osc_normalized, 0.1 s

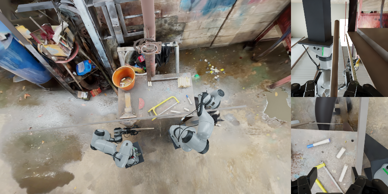R 211 -615 291, 8 19 -98, -97 25 -3, 70. L 211 108 -73, -24 -93 27, 97 -25 0, 48. Camera 4 -6 1889, 29 -5 -96, -34 -94 -6

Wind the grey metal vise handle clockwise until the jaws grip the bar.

[0.000, 0.000, 0.000, 0.000, 0.000, 0.000, -0.55, -0.016, -0.051, 0.016, 0.000, 0.000, 0.000, -0.07]
